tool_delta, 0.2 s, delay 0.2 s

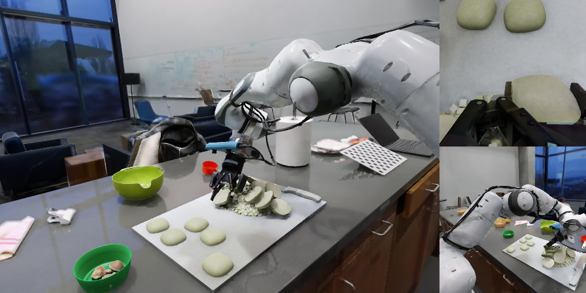R -13 396 791, -36 73 -58, -73 16 66, 67. Camera 429, -1 26 97, 100 4 0

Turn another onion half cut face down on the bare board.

R518498481500497501481
